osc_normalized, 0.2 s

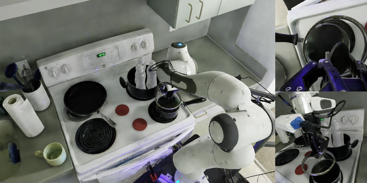R 354 -153 170, -2 4 -100, 42 91 3, 36. Camera -173 477 1147, 51 -39 -76, -61 -79 0

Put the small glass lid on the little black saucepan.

[-0.002, -0.013, -0.003, -0.006, 0.003, -0.001, 1.00]
